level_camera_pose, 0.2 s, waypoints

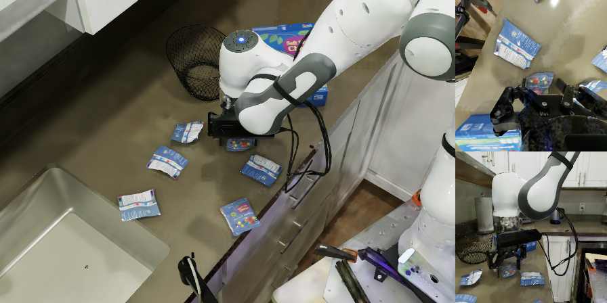R 27 1194 885, 0 100 0, -100 0 0, 81. Camera 1202, 0 81 58, 100 0 0
R507798471500600500400500500081

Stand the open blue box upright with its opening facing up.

R507796471500600500400500500080
